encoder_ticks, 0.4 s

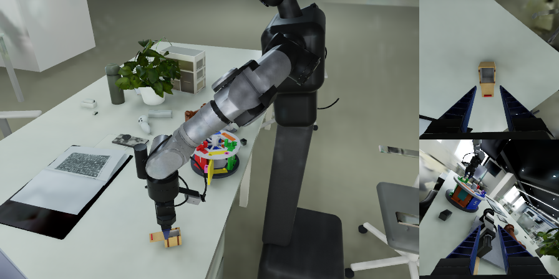R joints 16 -25 -6 -74 -127 83 103, 221 -186 116, 47 88 0, 66 -36 65, 41. L joints -35 87 -68 -68 111 47 -103, 277 568 63, -1 -1 -100, -50 87 0, 57. Camera -52 1177 834, 25 -80 -54, -96 -29 0
2230,1769,1976,1212,607,2989,3217,41,1648,3041,1270,1280,3306,2583,874,57

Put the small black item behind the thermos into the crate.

2230,1769,1976,1212,607,2989,3217,42,1691,3134,1260,1114,3247,2455,943,58
